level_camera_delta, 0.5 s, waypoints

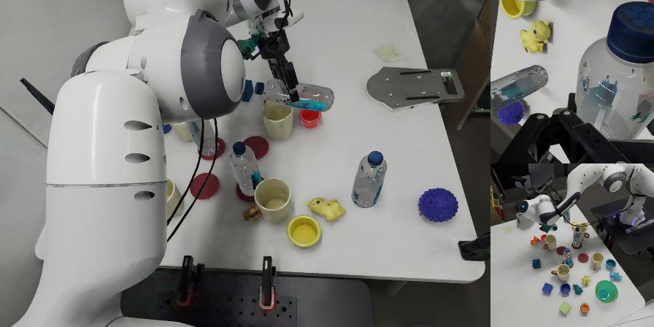R 12 652 629, 23 86 -45, -28 51 82, 64. Camera 856, -14 83 54, 99 17 0

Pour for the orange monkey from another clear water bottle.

R430494453496519552460
